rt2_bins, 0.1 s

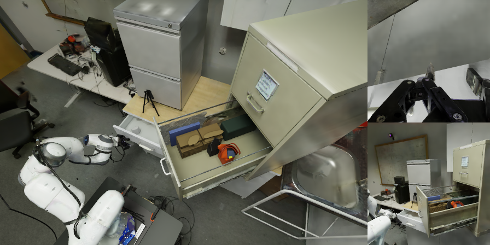R 469 346 -127, 59 -29 -75, 45 89 0, 46. Camera 108 -350 1098, 49 28 -82, 50 -87 0

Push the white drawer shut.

0 136 129 128 128 128 128 112
